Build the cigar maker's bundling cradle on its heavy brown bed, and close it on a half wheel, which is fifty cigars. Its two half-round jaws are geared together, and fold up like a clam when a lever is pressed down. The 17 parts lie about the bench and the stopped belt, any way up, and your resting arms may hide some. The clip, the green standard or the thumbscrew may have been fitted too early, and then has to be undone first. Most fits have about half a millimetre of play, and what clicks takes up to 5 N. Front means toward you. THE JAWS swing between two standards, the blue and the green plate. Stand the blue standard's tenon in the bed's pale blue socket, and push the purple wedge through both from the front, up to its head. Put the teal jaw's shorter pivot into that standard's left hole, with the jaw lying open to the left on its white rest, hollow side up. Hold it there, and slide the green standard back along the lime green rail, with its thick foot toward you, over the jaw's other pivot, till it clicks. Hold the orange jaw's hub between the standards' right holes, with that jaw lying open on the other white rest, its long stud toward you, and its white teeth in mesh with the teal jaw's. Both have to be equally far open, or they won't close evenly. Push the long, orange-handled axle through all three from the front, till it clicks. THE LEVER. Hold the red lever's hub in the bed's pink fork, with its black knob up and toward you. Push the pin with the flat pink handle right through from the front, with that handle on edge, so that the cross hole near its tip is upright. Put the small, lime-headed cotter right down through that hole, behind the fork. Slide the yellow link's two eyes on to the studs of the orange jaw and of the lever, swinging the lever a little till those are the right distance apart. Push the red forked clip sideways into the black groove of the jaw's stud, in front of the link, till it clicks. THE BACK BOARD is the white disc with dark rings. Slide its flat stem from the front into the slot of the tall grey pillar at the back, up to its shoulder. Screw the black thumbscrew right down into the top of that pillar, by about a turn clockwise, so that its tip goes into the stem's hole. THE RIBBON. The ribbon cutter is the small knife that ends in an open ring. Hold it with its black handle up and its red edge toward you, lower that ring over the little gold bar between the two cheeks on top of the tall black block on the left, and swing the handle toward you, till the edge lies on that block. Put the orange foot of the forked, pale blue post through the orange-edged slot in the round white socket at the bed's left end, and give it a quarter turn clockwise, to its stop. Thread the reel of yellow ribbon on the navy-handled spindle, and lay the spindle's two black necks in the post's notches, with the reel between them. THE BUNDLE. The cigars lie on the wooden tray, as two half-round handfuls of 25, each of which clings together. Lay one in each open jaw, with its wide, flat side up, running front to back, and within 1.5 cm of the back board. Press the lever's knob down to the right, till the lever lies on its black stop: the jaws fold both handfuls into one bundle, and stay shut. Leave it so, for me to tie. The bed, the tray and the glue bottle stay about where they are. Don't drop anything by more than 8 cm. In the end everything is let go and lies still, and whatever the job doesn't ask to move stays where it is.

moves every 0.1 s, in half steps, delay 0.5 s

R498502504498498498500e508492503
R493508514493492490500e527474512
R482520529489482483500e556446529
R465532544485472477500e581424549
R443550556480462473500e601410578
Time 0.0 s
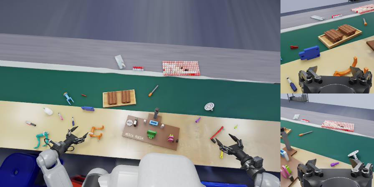C563 R625741301476556579596500529090e605711157 L400778319536558573589503454089e416759193

R418568563478452473500e611408607
R386588565479446477500e613418637
R353604559481442483500e604438660
R320616541481438491500e591466677
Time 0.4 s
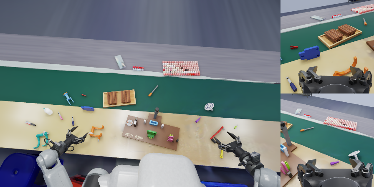C563 R623743305475562575593494536090e612705161 L400778319536558573589503454089e416759193

R297622517484438501500e573498682
R283616493487442511500e553528675
R286604471487450517500e534552658
R299584458489458521500e516568633
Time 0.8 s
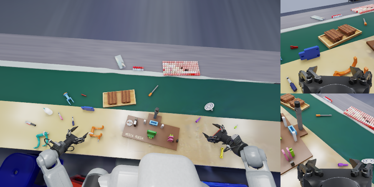C563 R606756318466575557575485564090e631690182 L400778319536558573589503454089e416759193

R325562453493466522500e505568606
R367544458495476518500e497560574
R420526471495486510500e497542542
R465512486496494504500e497520518
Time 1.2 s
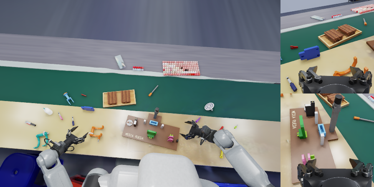C563 R568778321447578534545492589090e644689213 L400778319536558573589503454089e416759193

R492504497
hold
hold
hold
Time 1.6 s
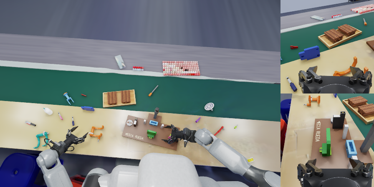C563 R538788313433572518527501596090e646700232 L400778319536558573589503454089e416759193

R500502500502500500460
R500500502502500500460
R500500500500500500460
R500500500500500500462
R500500500500500500473
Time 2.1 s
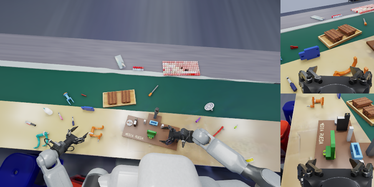C563 R535789312431571516525502597090e646702234 L400778319536558573589503454089e416759193

R500500500500500500485
hold
hold
hold
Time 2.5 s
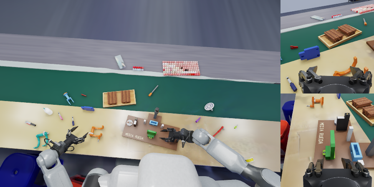C563 R535789312431571517525501597050e646702234 L400778319536558573589503454089e416759193

hold
R484516505
R470530508
R474524502
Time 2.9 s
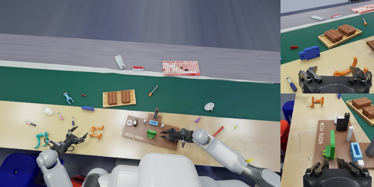C563 R535789312431571517525501597023e645703234 L400778319536558573589503454089e416759193

R474522502
R476526507
R474528504
R484516501498500502500
R486514501
R486514503
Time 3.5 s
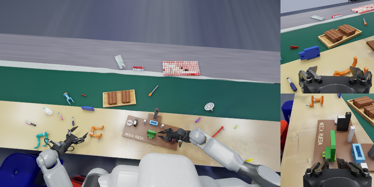C563 R531793313432571517525501597023e645706238 L400778319536558573589503454089e416759193

R484514499
R488512501
R492512500
R494510500
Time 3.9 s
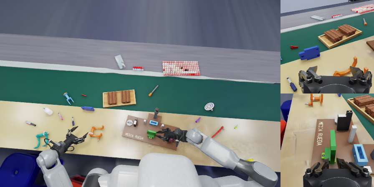C563 R528797315431571517525501597023e644710242 L400778319536558573589503454089e416759193

R494508500
R492508500
R492510500
R496508498
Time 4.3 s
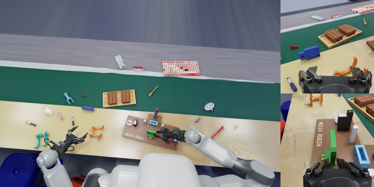C563 R526799315431570517525502597023e643712243 L400778319536558573589503454089e416759193

R498506500
hold
hold
hold
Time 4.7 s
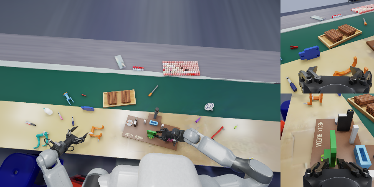C563 R524800315431570517525502597023e642713245 L400778319536558573589503454089e416759193

R500502498500500500477
R500502498500500500477
R500500500500500500486
R500500500500500500489
R500500500500500500489
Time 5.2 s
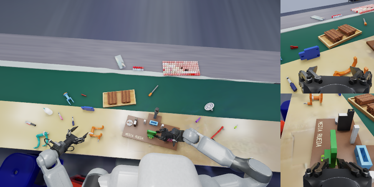C563 R524801315431570517525502597023e642713245 L400778319536558573589503454089e416759193

R500500500500500500489
hold
hold
hold
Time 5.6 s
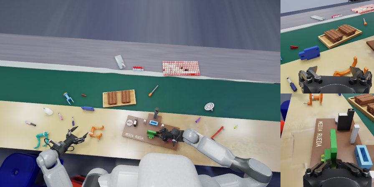C563 R524801315431570517525502597012e642714245 L400778319536558573589503454089e416759193

hold
R500500494
R497500486
R497500482
R495500478
R495500478
R495500478
R495500478
R495500478
R495500482
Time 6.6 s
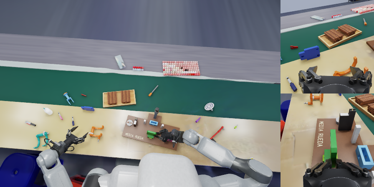C563 R524801314431570517526501597012e642713244 L400778319536558573589503454089e416759193

R497500484
R497500484
R497500484
R497500486
